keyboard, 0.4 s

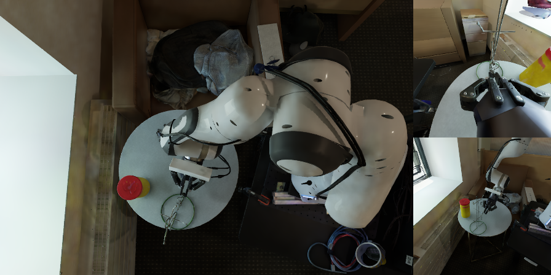R -83 981 -55, -24 57 -79, -96 0 29, 15. Camera 1011, 0 99 15, 100 0 0

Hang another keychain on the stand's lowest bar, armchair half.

> a2 f7 s8 e2 x15
